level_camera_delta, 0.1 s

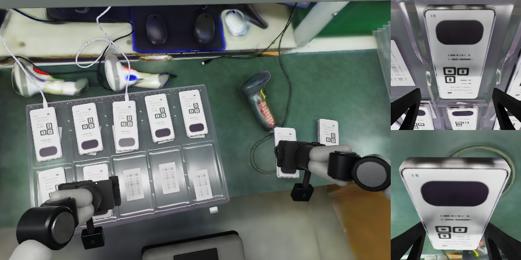R 360 689 135, 1 95 32, -100 0 2, 62. L -139 718 33, -4 96 27, -99 1 -16, 79. Camera 772, 15 96 26, 99 -15 0

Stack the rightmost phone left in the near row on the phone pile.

R538490516502503499459 L497499499500500501499
